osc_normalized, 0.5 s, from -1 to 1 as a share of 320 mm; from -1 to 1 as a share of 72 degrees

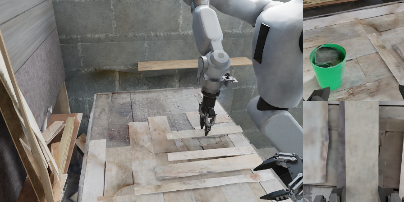R 311 79 51, 2 -2 -100, -12 99 -2, 45. L 276 450 155, 79 -21 -58, -24 -97 3, 90. Camera 581 867 639, -6 -87 -49, -100 6 1

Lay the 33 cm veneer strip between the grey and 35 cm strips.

[-0.026, 0.034, -0.102, -0.001, 0.002, -0.021, 0.27, 0.000, 0.000, 0.000, 0.000, 0.000, 0.000, -1.00]
